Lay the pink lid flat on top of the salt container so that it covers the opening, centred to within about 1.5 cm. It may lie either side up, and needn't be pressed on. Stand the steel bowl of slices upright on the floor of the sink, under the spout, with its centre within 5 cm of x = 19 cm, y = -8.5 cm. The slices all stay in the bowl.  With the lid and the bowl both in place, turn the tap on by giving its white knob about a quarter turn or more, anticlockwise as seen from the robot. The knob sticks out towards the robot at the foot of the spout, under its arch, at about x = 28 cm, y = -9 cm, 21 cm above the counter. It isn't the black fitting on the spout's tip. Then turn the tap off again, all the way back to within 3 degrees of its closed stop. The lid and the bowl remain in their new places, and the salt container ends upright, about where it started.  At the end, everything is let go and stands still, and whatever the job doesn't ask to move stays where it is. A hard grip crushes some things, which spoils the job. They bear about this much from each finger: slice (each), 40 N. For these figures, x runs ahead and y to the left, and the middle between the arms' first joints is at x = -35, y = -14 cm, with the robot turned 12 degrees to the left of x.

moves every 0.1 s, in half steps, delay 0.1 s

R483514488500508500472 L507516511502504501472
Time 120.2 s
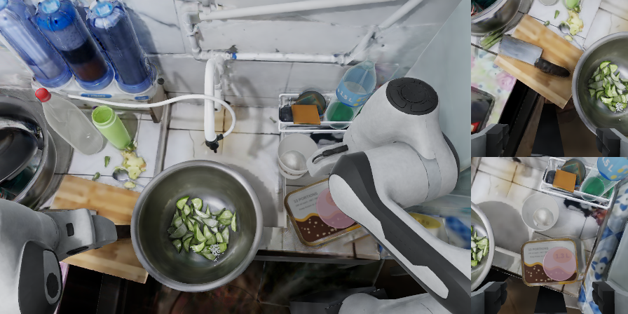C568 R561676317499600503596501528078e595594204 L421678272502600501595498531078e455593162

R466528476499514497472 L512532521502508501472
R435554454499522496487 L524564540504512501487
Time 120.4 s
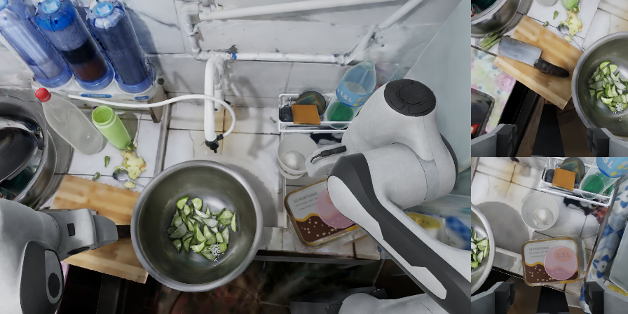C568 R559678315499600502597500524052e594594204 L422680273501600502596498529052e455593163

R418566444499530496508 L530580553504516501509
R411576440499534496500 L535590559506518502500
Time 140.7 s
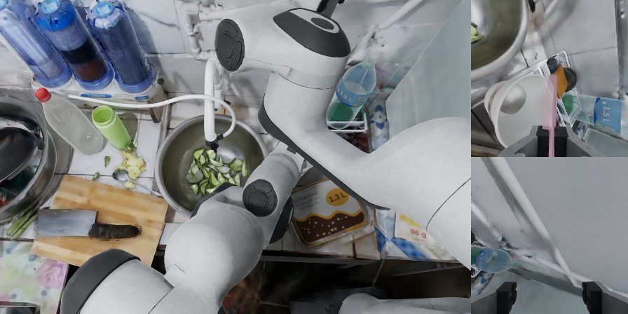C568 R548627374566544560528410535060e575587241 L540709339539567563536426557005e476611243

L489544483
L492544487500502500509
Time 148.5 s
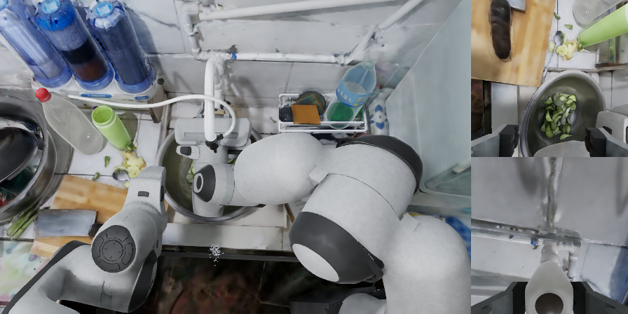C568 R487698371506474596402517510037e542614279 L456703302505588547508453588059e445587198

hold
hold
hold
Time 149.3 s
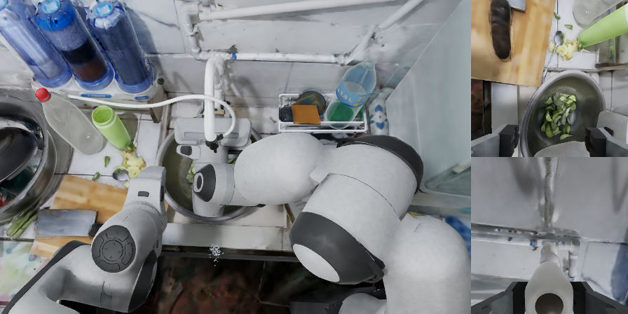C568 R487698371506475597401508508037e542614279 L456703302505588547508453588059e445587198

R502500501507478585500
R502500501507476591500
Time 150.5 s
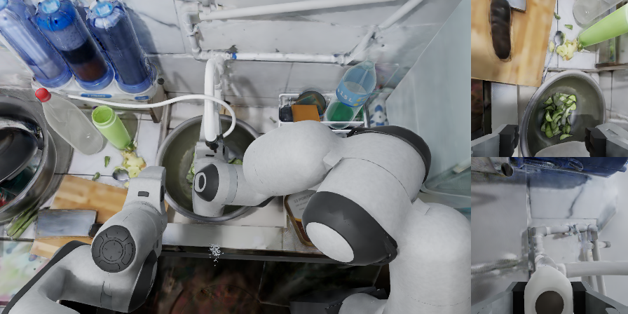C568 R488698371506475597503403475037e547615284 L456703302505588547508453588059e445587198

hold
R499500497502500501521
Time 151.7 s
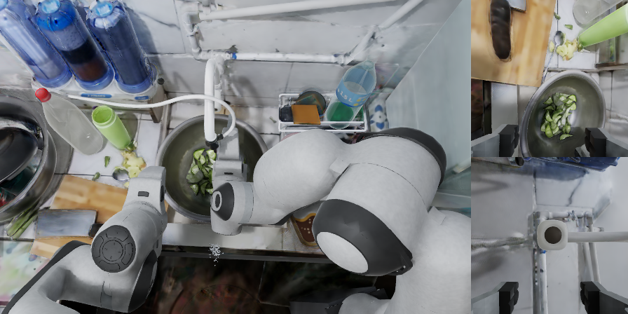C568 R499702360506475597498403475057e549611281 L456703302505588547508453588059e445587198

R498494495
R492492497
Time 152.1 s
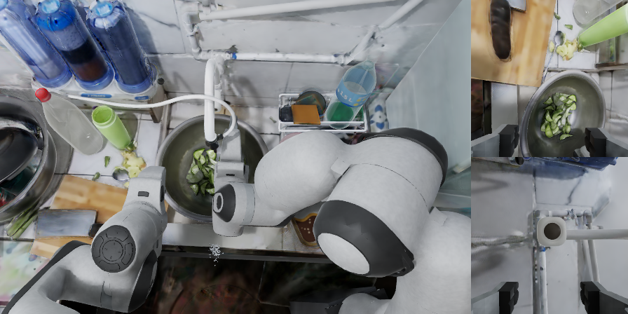C568 R500702360506475597499403475057e549610281 L456703302505588547508453588059e445587198

R495496496
R496496499
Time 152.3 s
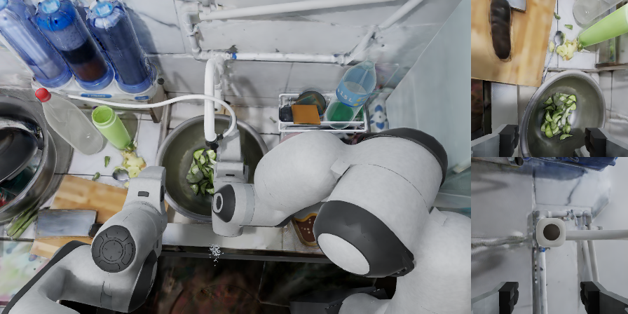C568 R500701360506475597499403475057e549610281 L456703302505588547508453588059e445587198

hold
hold
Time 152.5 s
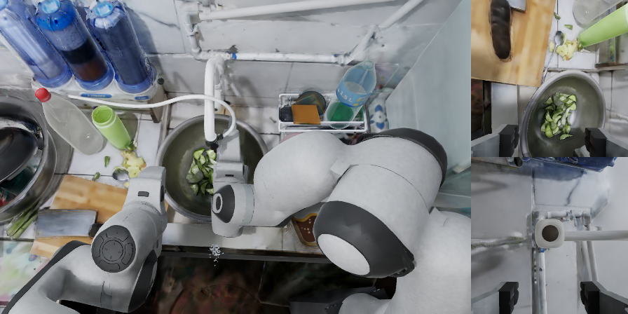C568 R500701360506475597499403475057e549610281 L456703302505588547508453588059e445587198

hold
hold
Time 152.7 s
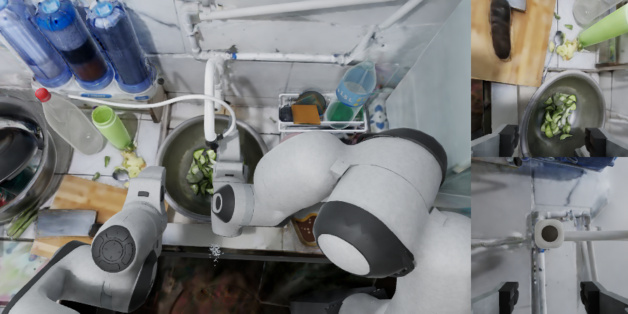C568 R500701360506475597499403475057e549610281 L456703302505588547508453588059e445587198

hold
hold
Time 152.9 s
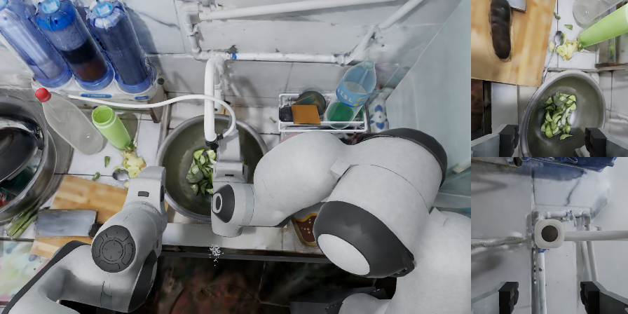C568 R499701360506475597499403475057e549610281 L456703302505588547508453588059e445587198

hold
hold
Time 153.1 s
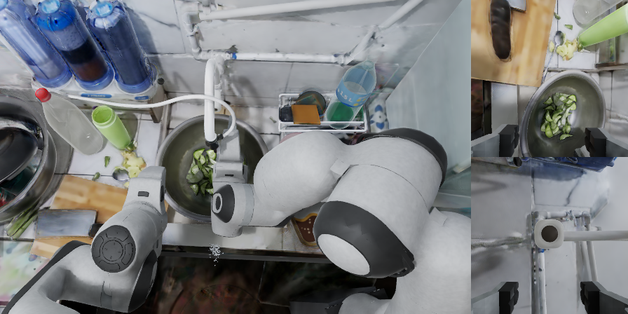C568 R499701360506474597499403475057e549610281 L456703302505588547508453588059e445587198

hold
hold
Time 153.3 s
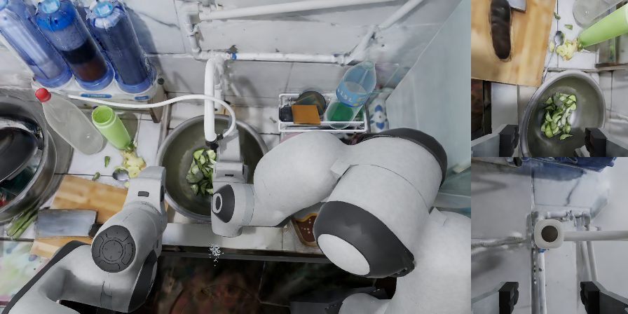C568 R499701360506474597499403475057e549610281 L456703302505588547508453588059e445587198

hold
hold
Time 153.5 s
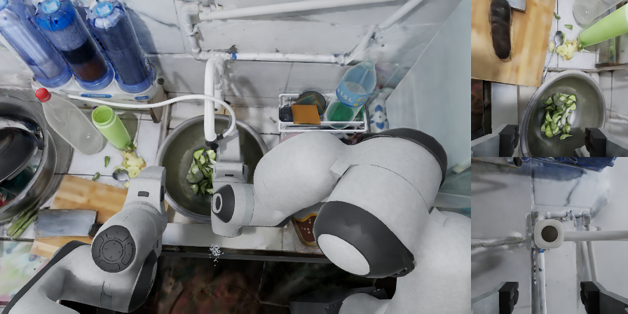C568 R499701360506474597499403475057e549610281 L456703302505588547508453588059e445587198

hold
hold
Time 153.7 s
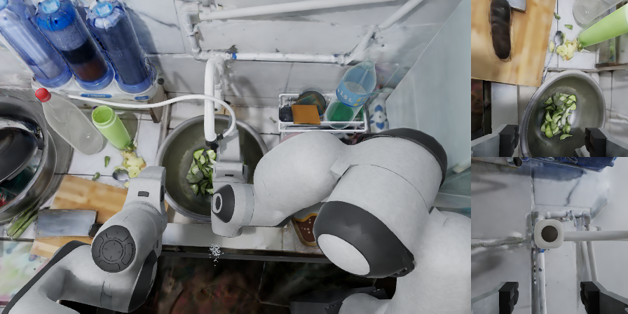C568 R499701360506474597499403475057e549610281 L456703302505588547508453588059e445587198

done
